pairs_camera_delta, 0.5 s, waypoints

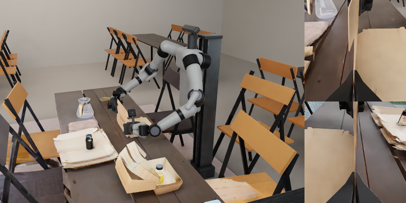R -231 69 1986, 29 57 -77, -95 4 -32, 1. L -146 148 1770, -40 -4 92, 91 -7 40, 1. Camera 821, 0 -94 -34

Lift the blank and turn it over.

R: position x=+14 y=+3 z=+8 rotation rx=-3.9 ry=-17.2 rz=+12.3 grip=-1 | L: position x=+14 y=+3 z=+9 rotation rx=-8.8 ry=+5.9 rz=+19.0 grip=-1
